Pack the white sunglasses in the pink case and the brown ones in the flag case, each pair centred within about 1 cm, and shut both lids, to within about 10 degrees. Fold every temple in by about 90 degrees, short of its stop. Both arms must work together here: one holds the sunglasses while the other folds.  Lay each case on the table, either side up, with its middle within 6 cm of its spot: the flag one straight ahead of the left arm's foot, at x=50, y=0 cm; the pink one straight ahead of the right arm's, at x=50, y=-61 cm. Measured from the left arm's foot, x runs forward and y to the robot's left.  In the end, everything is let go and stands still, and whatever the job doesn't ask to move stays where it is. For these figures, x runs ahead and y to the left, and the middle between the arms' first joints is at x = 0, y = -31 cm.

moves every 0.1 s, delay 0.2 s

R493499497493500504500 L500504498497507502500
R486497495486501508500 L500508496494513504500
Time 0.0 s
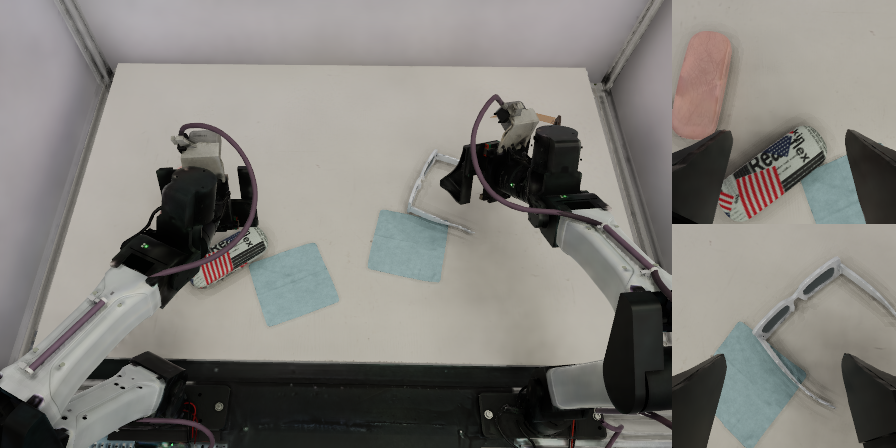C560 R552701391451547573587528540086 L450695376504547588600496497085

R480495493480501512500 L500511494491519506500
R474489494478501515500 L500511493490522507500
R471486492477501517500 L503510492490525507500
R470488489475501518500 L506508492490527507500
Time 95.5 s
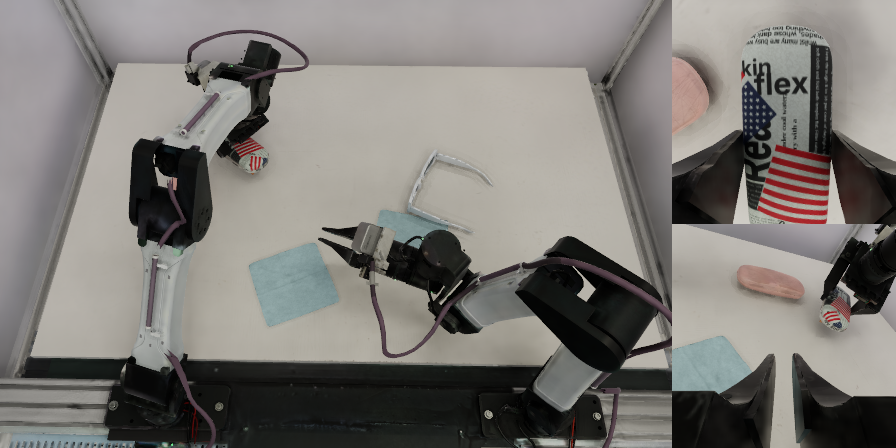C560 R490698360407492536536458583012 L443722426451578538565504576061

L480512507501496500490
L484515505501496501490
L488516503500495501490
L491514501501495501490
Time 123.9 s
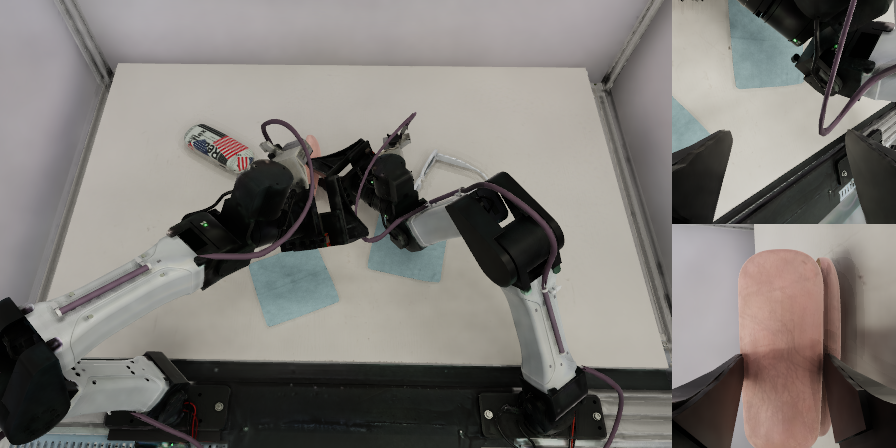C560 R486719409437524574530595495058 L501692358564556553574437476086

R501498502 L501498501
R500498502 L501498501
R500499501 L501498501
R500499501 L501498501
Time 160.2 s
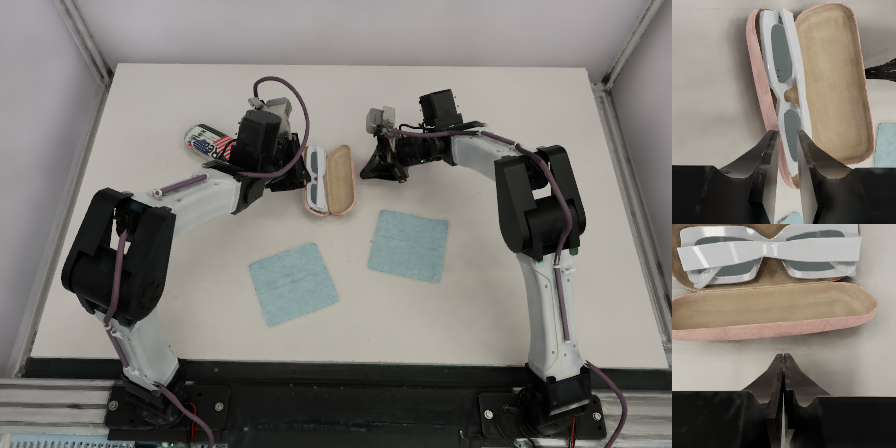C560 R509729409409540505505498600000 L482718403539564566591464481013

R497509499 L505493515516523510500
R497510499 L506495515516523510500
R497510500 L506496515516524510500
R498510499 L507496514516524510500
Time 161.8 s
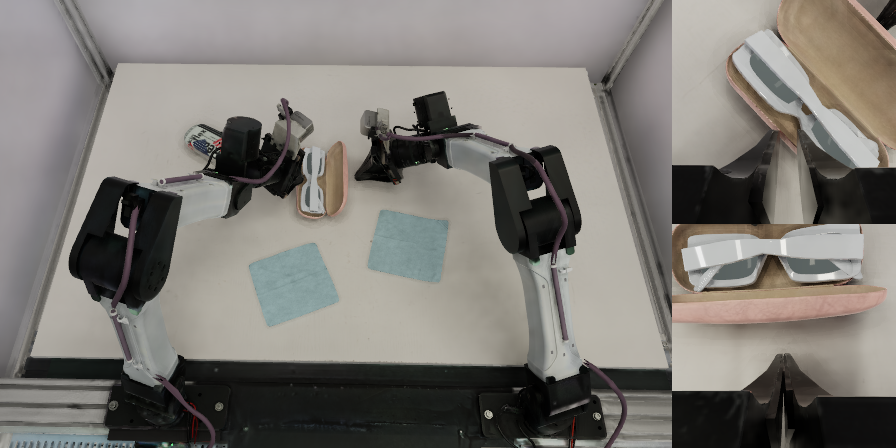C560 R506729409408540504504498600000 L479724407559555559571499430013

R492503499 L500507501
R492502499 L501507501
R494501500 L501507501
R494500501 L501506501
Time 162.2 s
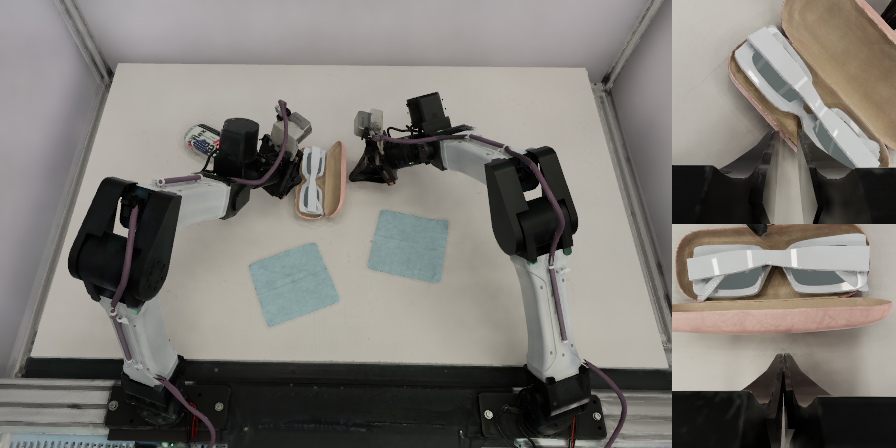C560 R503729408408540504504499600000 L479725407559555559571500430013

R494499501 L500505501
R495497501 L500502500
R495495502 L501495499
R495493503 L501488499
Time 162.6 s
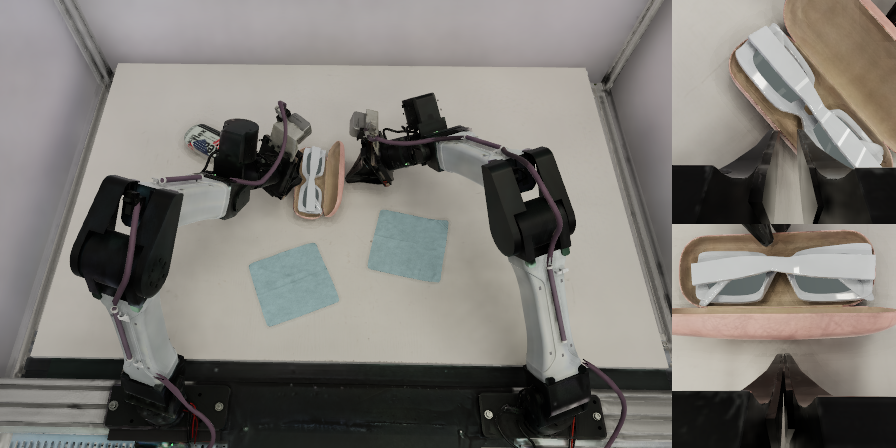C560 R501729408409540504504500600000 L478726408559554559571500429013

R494491503 L497479498
R493489504 L493470497
R493487504 L482472496498501501500
R493485505 L474473497498501503500
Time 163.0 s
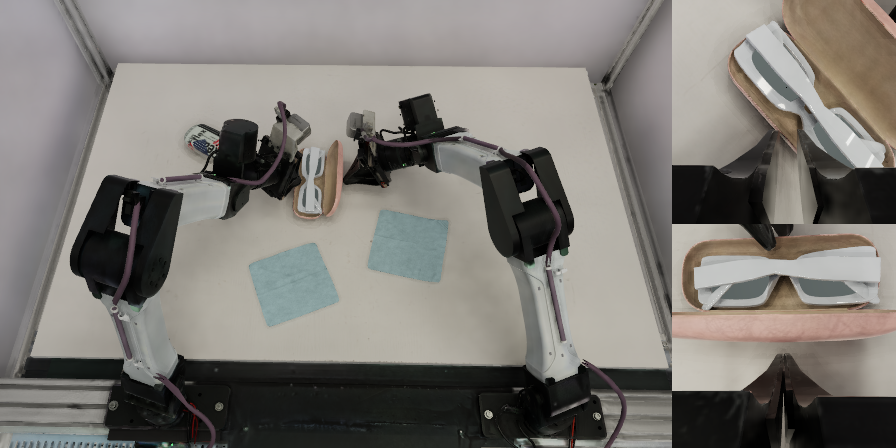C560 R500729407409541503504501600000 L478726407559556558571499429013

R494483506 L474487499497501504500
R494482506 L479500498496501505500
R494482506 L487507497496502505500
R495483505 L495503499498503503500
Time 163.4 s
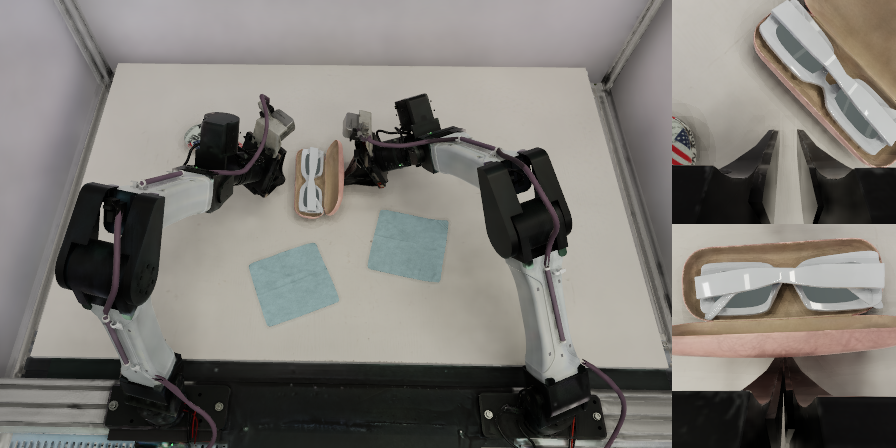C560 R498729406409541503504502600000 L469724406557560557572498430013

R496483505503500501500 L499506500499502502500
R497484505 L502508501
R497483505503500501500 L504510501
R497483505 L504509502
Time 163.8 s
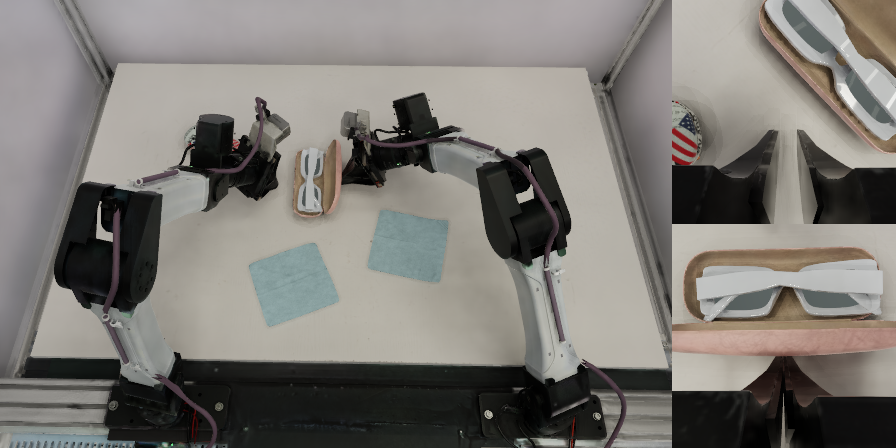C560 R498728406409541503504502600000 L467727405555563555571499429013

R496483505503500501500 L505508501
R497483505 L505508501
R497483505 L505508500
R497483505 L506508500
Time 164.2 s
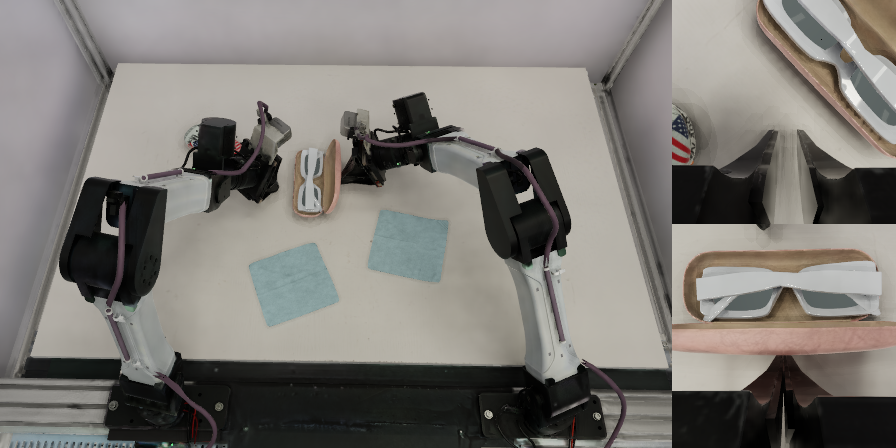C560 R498728406409541503504502600000 L467730406555563554571499429013

R497483505 L506505500
R497485504 L505502500
R499489501 L505500500
R500493500 L505500499
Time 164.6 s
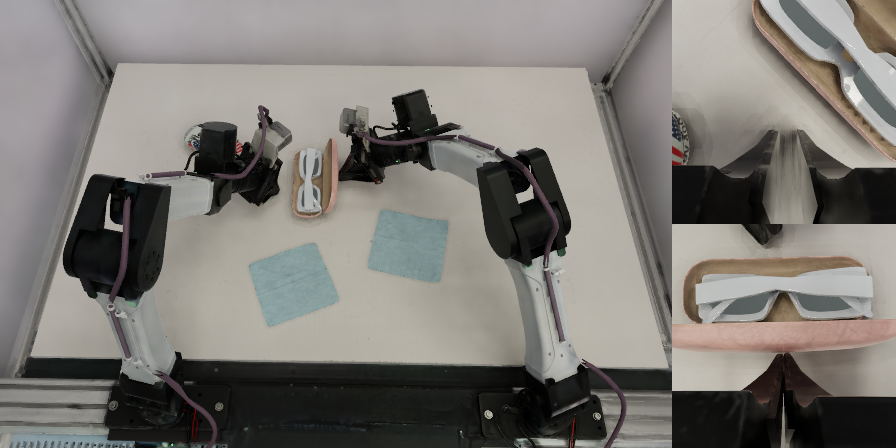C560 R497727407409541503504501600000 L467732406555563554571499429013

R501494500 L505500499
R500493500 L504500499
R500493501 L503500499
R500494501 L503500499
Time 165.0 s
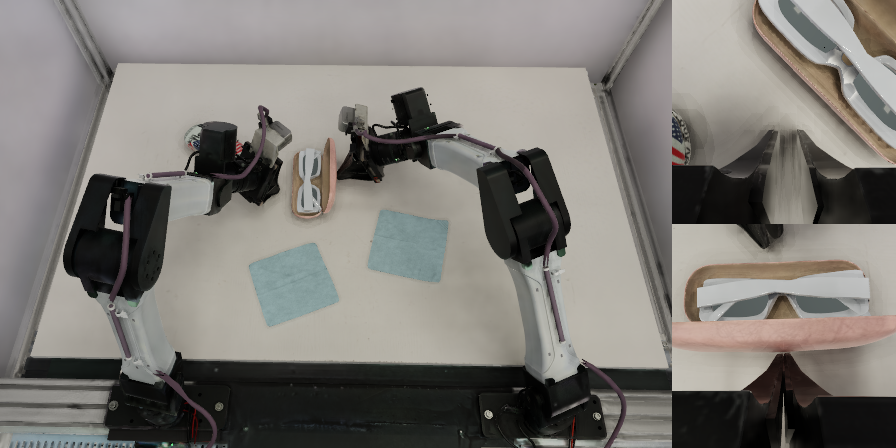C560 R497726407409541503504501600000 L467732406555563555571499429013

R500498501 L503500499
hold
R500502500
R500502500
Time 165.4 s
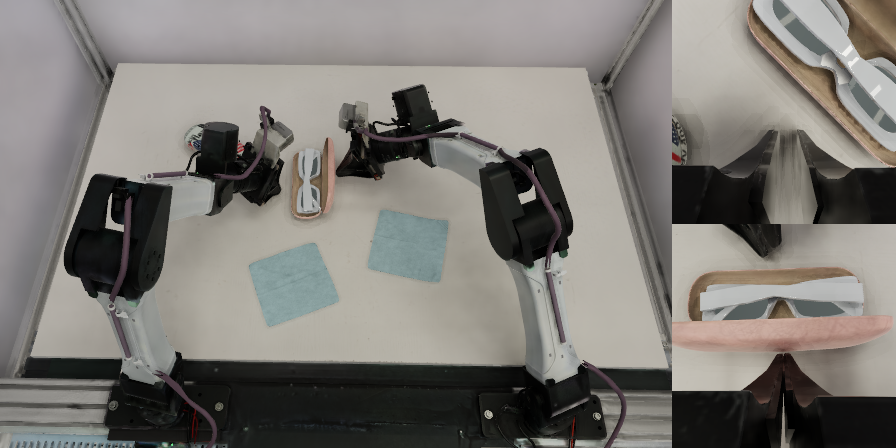C560 R497724408409540504504499600000 L468732406556563554570500429013

R500502500
R500502500
hold
R500502500
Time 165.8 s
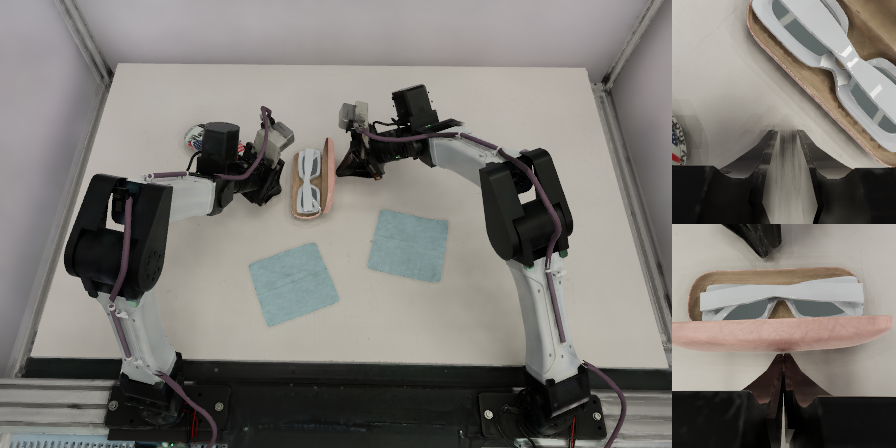C560 R497724408409540504504499600000 L468732406555563555570500429013

R500502500
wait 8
R500501497500506500500 L505502505500507500500
R500500495500513500500 L511505509500513500500
R500500494500512500500 L515504509500513500500
R497492499502509501500 L517502506500511500500
R492485507504505502500 L514503498499508500500
R491488506504503501500 L512503496499506500500
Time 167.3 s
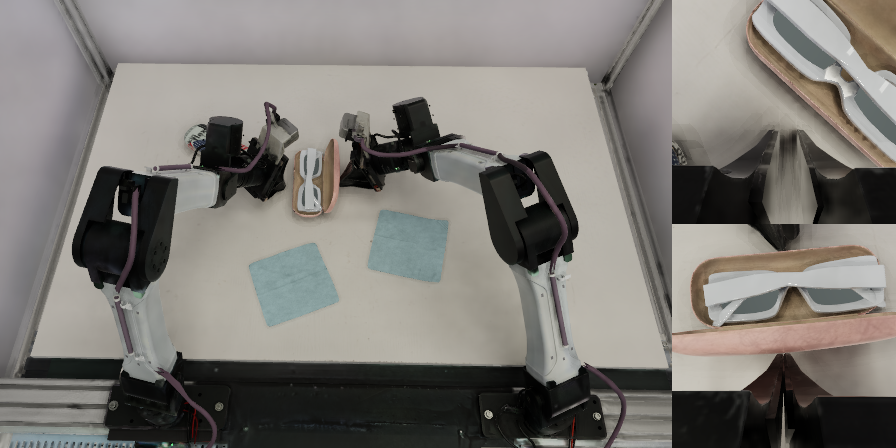C560 R497727404410542509511503599000 L470733409558562552567500426013

R487493502 L510503496499505500500
R481493501 L507503496499504500500
R478491502 L506503497499504500500
R476488503503500501500 L505503497499504500500
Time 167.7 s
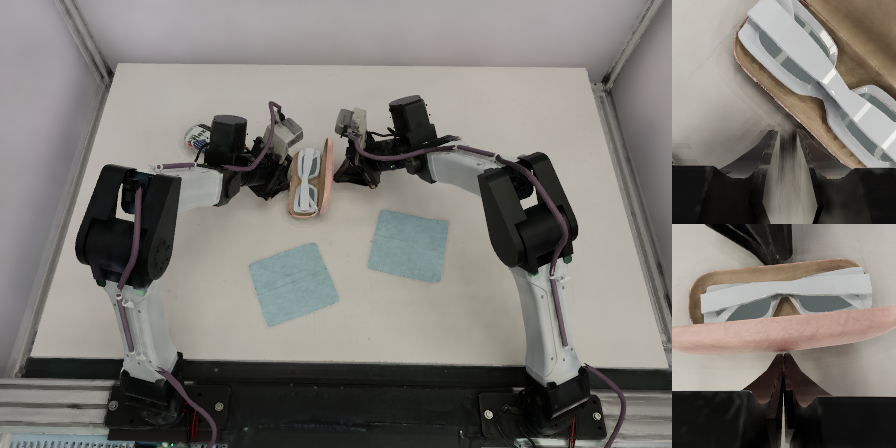C560 R495725406410542513515502599000 L472733409560562550565500424012

R474489503 L505503497499504500500
R476493502 L505503497499504500500
R479500503 L505503497499504500500
R482506504 L504502497499503500500
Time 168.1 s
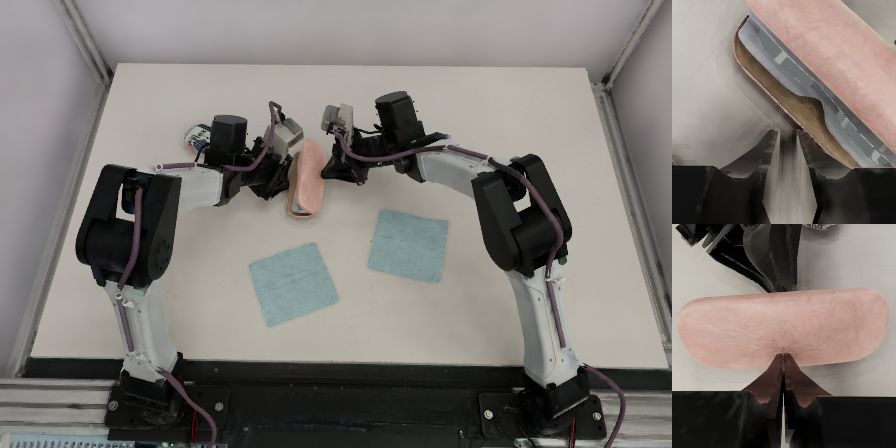C560 R488721405410541513514499599000 L472733409560562550564500423012

R487514505 L503503497
R490520504498502499500 L501503497
R494525503498502499500 L501502497
R497527504 L500503497
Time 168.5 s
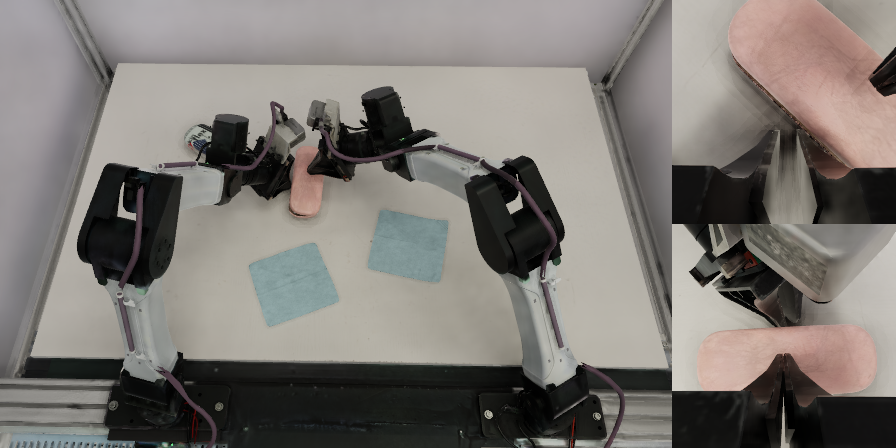C560 R482718405409539513514498599000 L473733409562562549562500422012

R499526504 L500502497
R500527503 L500502497
R501525501 L493492497
R501524500498501498500 L486482497
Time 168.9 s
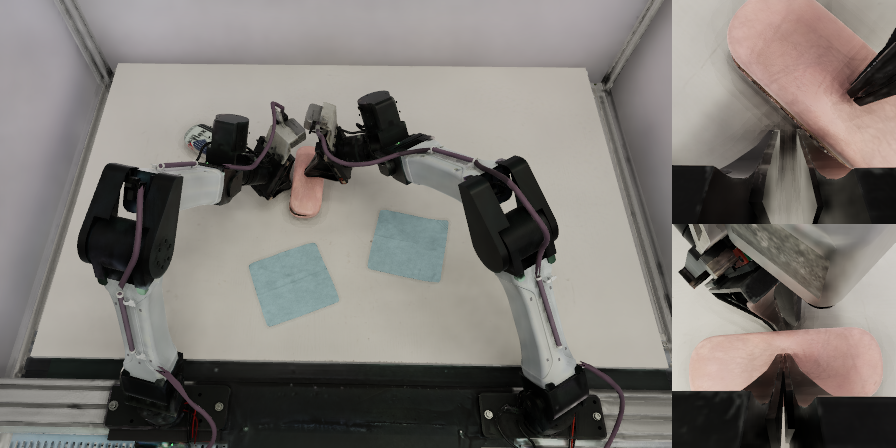C560 R481721406409539514514498599000 L473733409562562549562500422012

R502508499497501497500 L479468497501500498500
R502491498497501497500 L474455497503500496500
R521478498497501497500 L467443502510498491500
R540465499498501498500 L464435507516498487500
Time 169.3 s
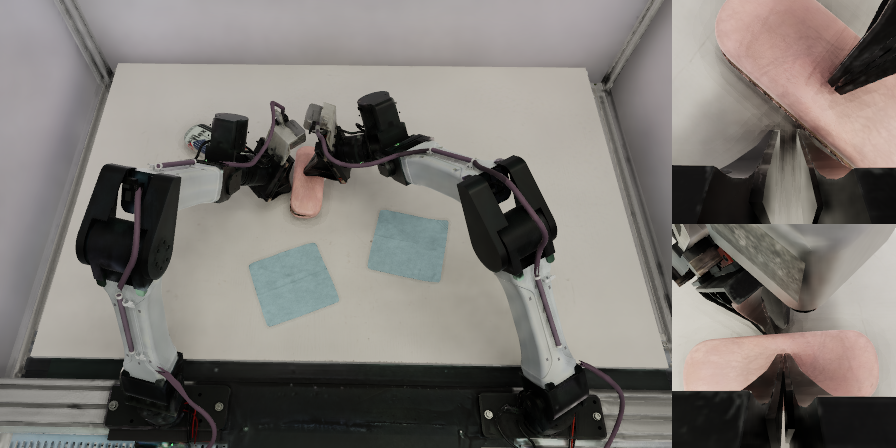C560 R481721407409538514515497599000 L472732406563564544560496420012

R538465500 L474447508516498489500
R529471501 L484464506513499492500
R516488498 L494475507510500495500
R507506492498497498500 L496480507508499497500
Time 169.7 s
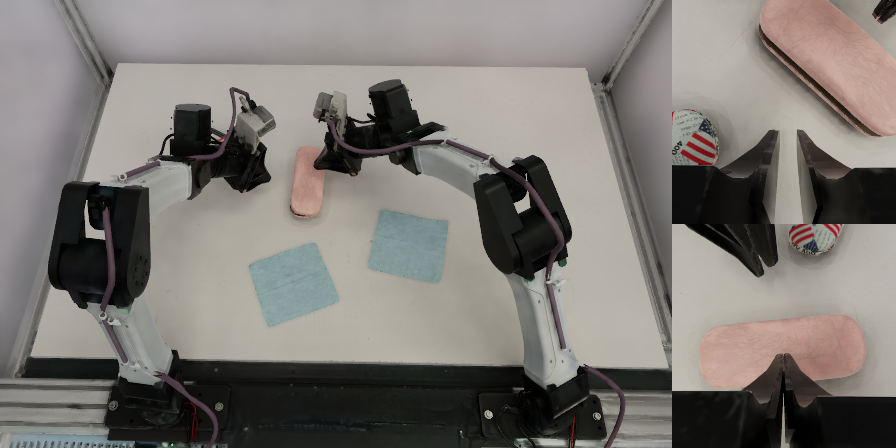C560 R488713407410540516517499598000 L463721406567556549561495421012

R502511489497496498500 L496480508508499498500
R501510490498496498500 L495481508509498498500
R501508492498497499500 L495481508508498498500
R501507494 L494483507507498499500
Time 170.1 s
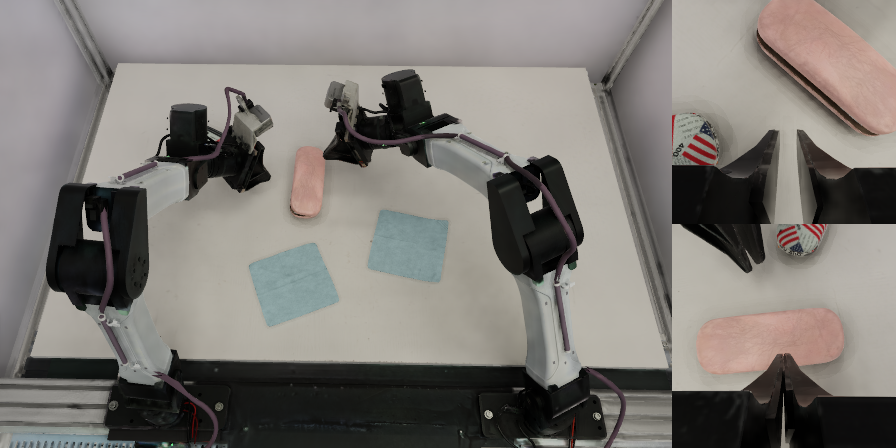C560 R491710408410540517518498598000 L464720406569554548560494420012

R500505496 L495488507505498499500
R500502499 L497495504
hold
L500503499
